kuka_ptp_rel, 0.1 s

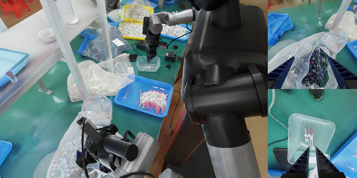R joints -20 -66 25 -102 -64 77 85, 314 -361 70, -1 0 -100, -53 85 1, 20. L joints 25 37 27 -141 56 60 97, 337 329 234, 77 -20 -61, -27 -96 -2, 103. Camera 99 483 819, 23 -59 -77, -93 -36 0

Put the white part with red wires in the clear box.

R: PTP_REL {A1 -2.64, A2 1.17, A3 1.20, A4 -1.58, A5 0.66, A6 2.44, A7 0.72}
R: GRIP(19.8)
